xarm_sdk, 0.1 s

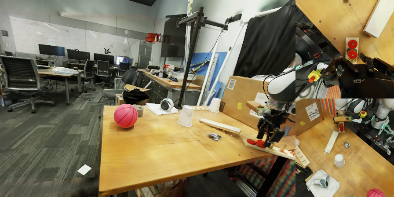R 394 -176 37, 1 1 -100, 80 -60 0, 58. Camera 91 535 330, 91 -30 -29, -28 -95 13
arm.set_servo_cartesian([394.4, -176.1, 36.9, 179.9, -0.5, 53.2])
arm.set_gripper_position(606)

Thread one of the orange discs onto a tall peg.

arm.set_servo_cartesian([394.4, -176.1, 36.9, 179.9, -0.5, 53.3])
arm.set_gripper_position(185)
